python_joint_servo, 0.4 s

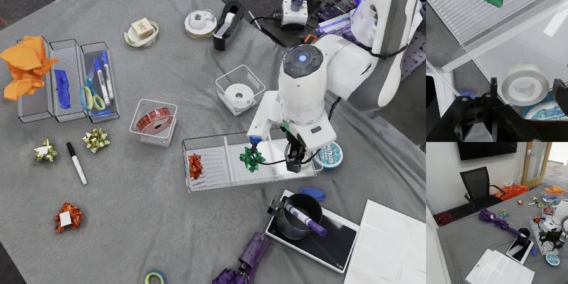R joints -12 27 22 -141 10 164 -118, 447 123 26, -5 21 -98, -91 -41 -4, 67. Camera 863 257 863, -30 -34 -89, -75 66 0
arm.servo_j([-0.206, 0.477, 0.383, -2.454, 0.180, 2.869, -2.054])
arm.gripper.move(0.067)

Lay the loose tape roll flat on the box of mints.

arm.servo_j([-0.193, 0.488, 0.368, -2.448, 0.173, 2.876, -2.035])
